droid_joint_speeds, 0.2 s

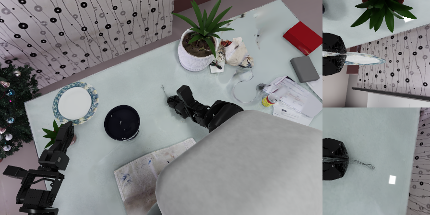R joints 6 -16 22 -115 -17 50 -7, 438 -86 11, 68 27 -68, 37 -93 0, 2. L joints 39 37 28 -114 132 30 9, 408 334 194, 87 -40 -30, 27 -12 95, 3. Camera 152 62 858, 29 -10 -95, -34 -94 0

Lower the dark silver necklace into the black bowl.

[0.01, -0.01, 0.00, 0.00, 0.00, -0.02, 0.01, 1.00, 0.00, 0.00, 0.00, 0.00, 0.00, 0.00, 0.00, 1.00]
